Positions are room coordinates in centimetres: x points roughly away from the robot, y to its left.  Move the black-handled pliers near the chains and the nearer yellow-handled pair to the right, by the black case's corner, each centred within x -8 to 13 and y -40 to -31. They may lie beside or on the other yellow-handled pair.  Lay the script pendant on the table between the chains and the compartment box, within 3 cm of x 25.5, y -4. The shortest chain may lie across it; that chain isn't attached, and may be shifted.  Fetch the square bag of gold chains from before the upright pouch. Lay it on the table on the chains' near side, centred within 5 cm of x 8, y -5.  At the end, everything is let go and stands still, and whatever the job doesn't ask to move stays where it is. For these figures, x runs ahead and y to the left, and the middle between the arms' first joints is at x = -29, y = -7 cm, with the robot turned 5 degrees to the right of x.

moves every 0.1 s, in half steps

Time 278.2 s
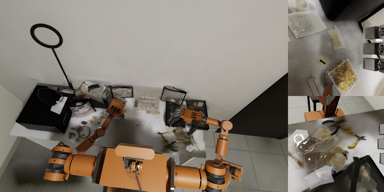C558 R589799355500579438527441424112e641787286 L454833410485599500462494592081e370797299

L500504500
L500504500
hold
L500504500
L500506500
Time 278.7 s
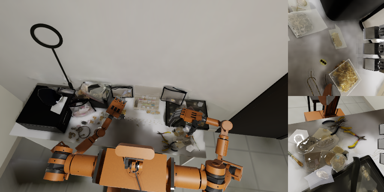C558 R589799355500579438527441424112e641787286 L454834410485599500462494592081e369797299

L500504500
L500504500
L500504500
L500504500
L500504500
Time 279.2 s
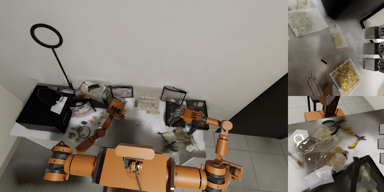C558 R589799355500579438527441424112e641787286 L454835410485599500462494592081e369797300

L500504500
L498504500
L498506500
L500504500
L500500500
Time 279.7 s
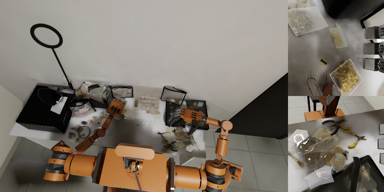C558 R589799355500579438527441424112e641787286 L454835411486599500462494592081e369796300

hold
hold
hold
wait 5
L500502498500500500493
L500504498498500498493
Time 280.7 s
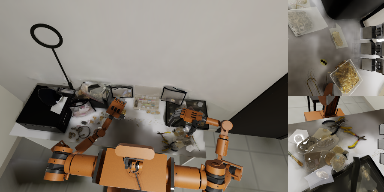C558 R589799355500579438527441424112e641787286 L454835411485599500462494592073e369796300

L500504498498500498494
L500504496498500500492
L500504498
L502502496500500500493
L500502496502500500494
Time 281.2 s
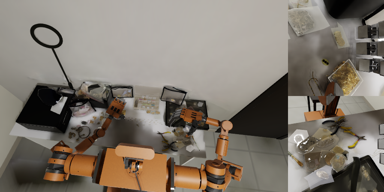C558 R589799355500579438527441424112e641787286 L454836410486599500462495592058e368796300

hold
hold
hold
hold
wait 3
L500502498
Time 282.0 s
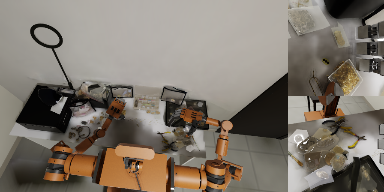C558 R589799355500579438527441424112e641787286 L454836410486599500462494592058e368796300

hold
L500502498500500502495
L502502498500500502495
hold
hold
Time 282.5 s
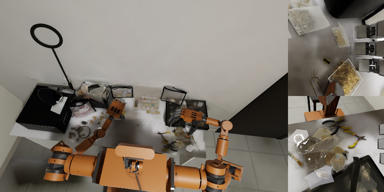C558 R589799355500579438527441424112e641787286 L454836409485599500462494592052e368796300

hold
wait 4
L498498500
L500496500
L500494498
L500490498
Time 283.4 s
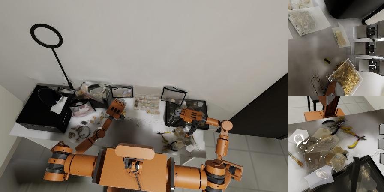C558 R589799355500579438527441424112e641787286 L453836409484599500462494592052e369797299

L502484500
L502480500
L502476500
L500474500
L502484498
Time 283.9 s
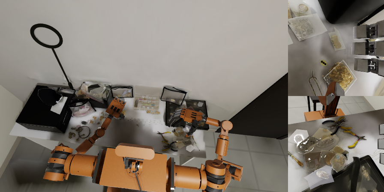C558 R589799355500579438527441424112e641787286 L453830409484599500462493592052e371798296

L500500500500500500500
L500500500
hold
hold
hold
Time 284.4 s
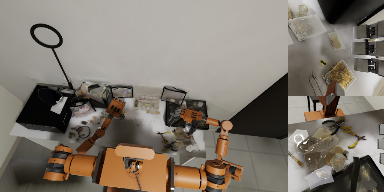C558 R589799355500579438527441424112e641787286 L453830409483599500462493592052e371798296

hold
hold
hold
hold
hold
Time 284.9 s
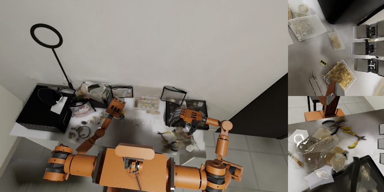C558 R589799355500579438527441424112e641787286 L453830409483599500462493592052e371798296

hold
hold
hold
hold
hold
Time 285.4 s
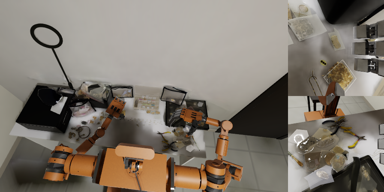C558 R589799355500579438527441424112e641787286 L453830409483599500462493592052e371798296

hold
hold
hold
hold
hold
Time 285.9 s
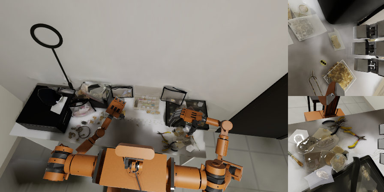C558 R589799355500579438527441424112e641787286 L453830409483599500462493592052e371798296

hold
hold
hold
hold
hold
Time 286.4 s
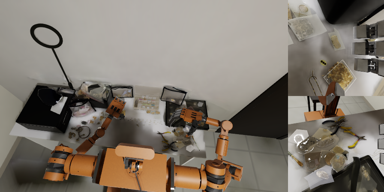C558 R589799355500579438527441424112e641787286 L453830409483599500462493592052e371798296

hold
hold
hold
hold
hold
